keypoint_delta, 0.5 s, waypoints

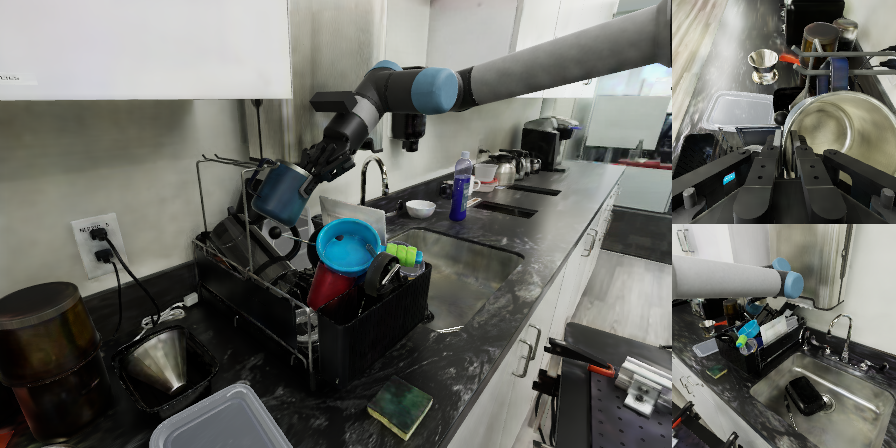R -55 143 586, -55 64 -53, -70 0 72, 7. Camera 453, 0 35 94, 100 1 0

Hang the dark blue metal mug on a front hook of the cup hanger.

R503517502485482495494482486
